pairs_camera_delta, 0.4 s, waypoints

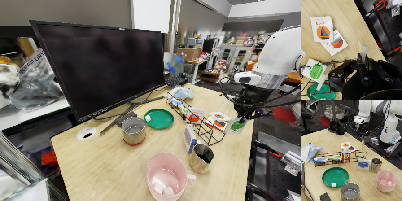R 409 87 477, -1 86 51, 20 50 -84, 13. Camera 444, 1 -86 -51

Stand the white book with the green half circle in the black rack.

position x=-28 y=-100 z=-48 rotation rx=+0.3 ry=+4.7 rz=+3.3 grip=-13
